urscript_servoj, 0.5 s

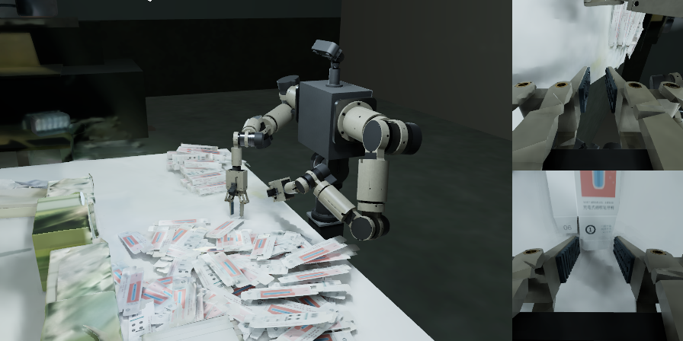R joints 165 -122 7 32 71 -78 -160, 414 -21 25, 6 14 -99, 68 -73 -7, 38. L joints -99 -73 151 -125 -41 54 -74, 289 46 126, 1 -90 -43, 13 -43 90, 17. Camera 944 1677 861, -32 -88 -34, -94 34 0
servoj([2.8764, -2.1228, 0.1209, 0.5582, 1.2457, -1.3643, -2.7857]) # right
rq_move(126) # right
servoj([-1.7355, -1.2806, 2.6347, -2.1891, -0.7205, 0.9396, -1.2833]) # left
rq_move(197) # left

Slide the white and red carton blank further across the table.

servoj([2.8612, -2.1133, 0.0885, 0.6133, 1.1935, -1.3469, -2.7481]) # right
rq_move(59) # right
rq_move(195) # left
